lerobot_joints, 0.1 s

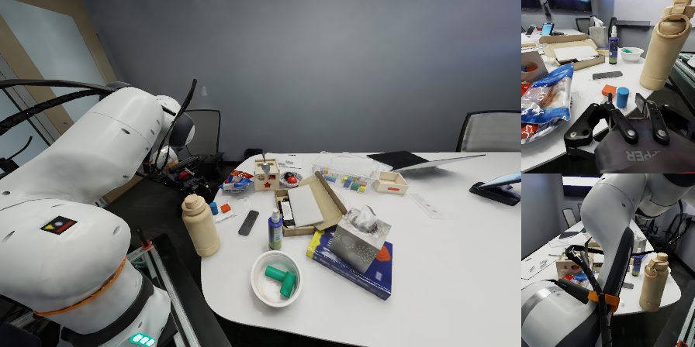R joints 32 61 39 -91 -60 62 -8, 341 303 90, 20 -93 -31, -98 -20 -1, 50. Camera 132 -327 570, 58 62 -53, 71 -70 -4
{"j1.pos": 32.2, "j2.pos": 61.0, "j3.pos": 38.8, "j4.pos": -90.8, "j5.pos": -60.2, "j6.pos": 62.2, "j7.pos": -7.6, "grip.pos": 57}

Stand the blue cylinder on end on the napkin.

{"j1.pos": 31.1, "j2.pos": 56.5, "j3.pos": 40.5, "j4.pos": -92.5, "j5.pos": -57.1, "j6.pos": 59.7, "j7.pos": -10.2, "grip.pos": 57}
